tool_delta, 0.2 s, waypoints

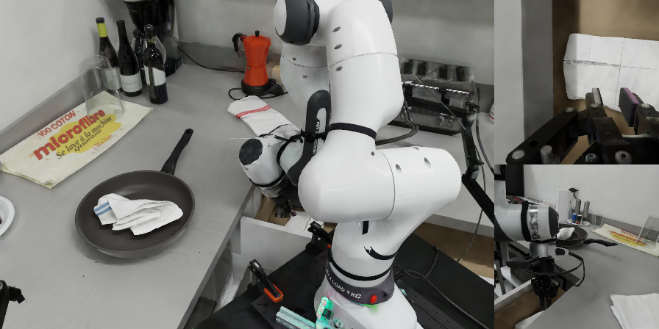R 142 925 943, 40 87 29, -30 43 -85, 25. Camera 1088, 0 62 78, 100 0 0

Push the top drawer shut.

R501512427499500499501
